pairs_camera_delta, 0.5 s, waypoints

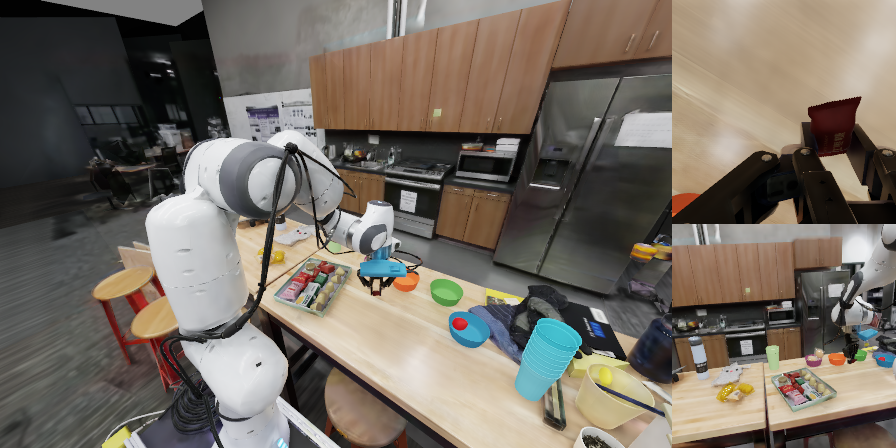R 143 243 832, 4 90 43, -99 -1 11, 27. Camera 701, -5 -90 -44

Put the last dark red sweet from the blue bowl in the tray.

position x=-202 y=-22 z=+57 rotation rx=+0.7 ry=+11.6 rz=+5.1 grip=-27
